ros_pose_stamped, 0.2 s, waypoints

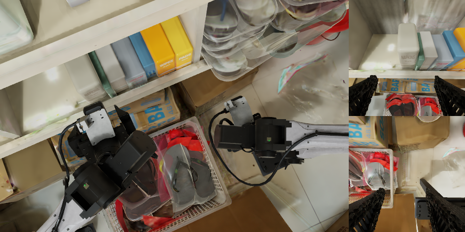R 115 -230 461, 29 0 -96, -1 -100 0, 69. L 255 94 669, 82 1 -57, 0 -100 -2, 93. Camera 56 -10 1558, 15 -6 -99, -40 -92 0
right_pose: {position: {x: 0.1154, y: -0.2296, z: 0.4609}, orientation: {x: 0.990, y: -0.003, z: 0.144, w: 0.002}}
right_gripper: {position: 0.0693}
left_pose: {position: {x: 0.2547, y: 0.0941, z: 0.6685}, orientation: {x: -0.886, y: 0.002, z: -0.463, w: 0.009}}
left_gripper: {position: 0.0935}

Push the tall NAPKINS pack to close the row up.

finished: true
